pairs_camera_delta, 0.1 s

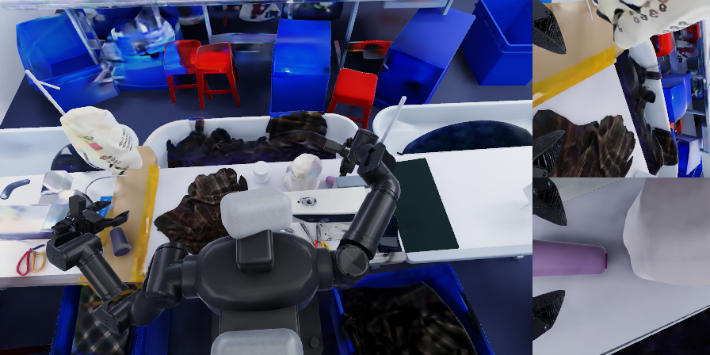R 343 10 1454, -13 54 83, 37 -75 54, 81. L -585 115 1234, 38 -34 86, 90 35 -26, 92. Camera 1308, -2 -51 -86

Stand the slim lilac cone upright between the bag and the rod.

R: position x=-1 y=+3 z=+6 rotation rx=+0.1 ry=+0.0 rz=+0.1 grip=-1
